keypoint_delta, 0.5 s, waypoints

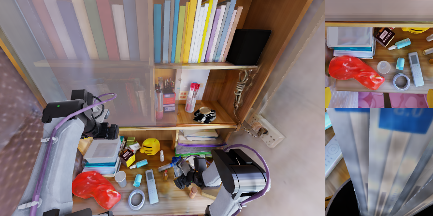R 129 738 342, -54 72 44, 67 5 74, 76. L -252 397 348, -4 88 47, 100 2 4, 93. Camera 872, 2 57 82, 100 -3 0

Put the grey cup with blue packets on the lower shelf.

R500458508508498520492489502 L500500500
